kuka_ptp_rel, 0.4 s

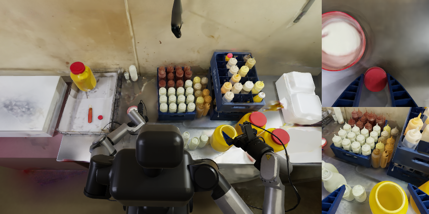R joints 62 -49 -71 -129 56 -57 43, 243 -421 401, 76 29 -59, 38 -92 3, 102. L joints -39 24 -43 -76 -161 -68 -137, 471 123 29, 42 0 -91, -1 -100 -1, 37. Camera -106 -34 1343, 46 0 -89, 0 -100 0

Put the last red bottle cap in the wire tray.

L: PTP_REL {A1 0.45, A2 4.69, A3 2.24, A4 -13.20, A5 2.68, A6 -10.09, A7 -1.09}
L: GRIP(0.0)
